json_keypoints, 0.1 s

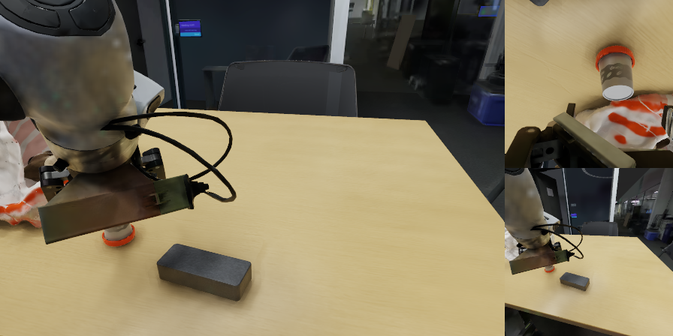R 388 109 92, 30 54 -78, -87 49 0, 85. Camera 172 -317 352, 71 54 -45, 60 -80 -2
{"arm": {"points": [351.9, 43.5, 185.7, 434.1, 83.0, 91.8, 342.8, 134.6, 92.1]}}

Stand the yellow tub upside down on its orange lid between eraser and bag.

{"arm": {"points": [330.4, 22.2, 238.0, 414.6, 60.1, 144.4, 321.3, 114.0, 144.3]}}
